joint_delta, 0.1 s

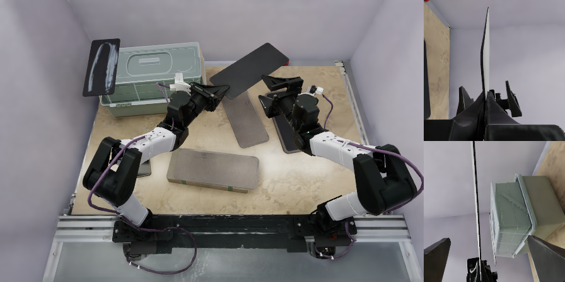R joints 20 83 39 40 2 90, 411 -123 248, 95 30 -9, -9 -2 -100, 92. L joints -29 92 50 43 7 -86, 400 15 265, 80 -60 -3, -1 -7 100, 2. Camera -177 51 966, 48 1 -88, -3 -100 -3

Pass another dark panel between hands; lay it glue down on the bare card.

R501499518527498493501 L496499505502498462498
